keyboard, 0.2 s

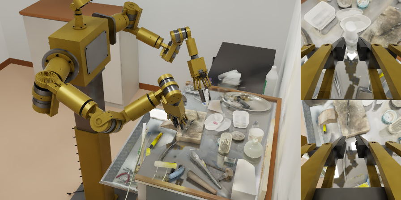R 139 1055 1327, 21 90 38, 87 0 -49, 22. L 302 1088 1601, 27 81 -52, -89 0 -46, 22. Camera 1190, 0 56 83, 100 0 0

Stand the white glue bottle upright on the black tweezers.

L> a18 r1 s53 q1 x22
